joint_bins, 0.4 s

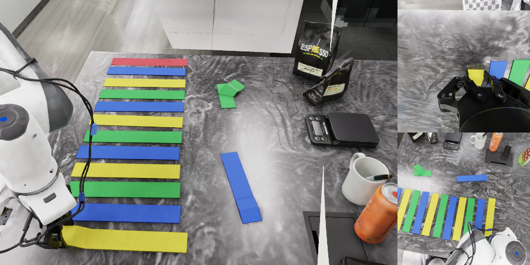R joints -44 -15 -13 -148 -4 132 -45, 233 -353 24, 0 1 -100, 17 99 1, 49. Camera 472 -766 711, 11 71 -70, 99 -14 1

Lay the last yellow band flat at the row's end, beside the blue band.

126 126 127 124 126 131 127 27
